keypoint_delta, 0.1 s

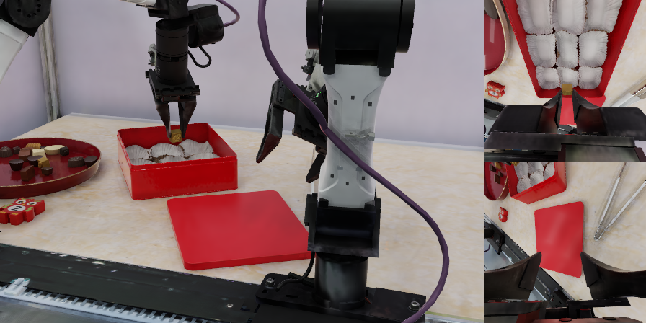R 70 322 940, -47 68 57, 88 44 19, 86. L -126 327 1141, -7 96 27, 96 -1 27, 21. Camera 435, 0 32 95, 100 0 0

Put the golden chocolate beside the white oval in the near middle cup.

R500500500500499500500500501 L503501494474499500509497507
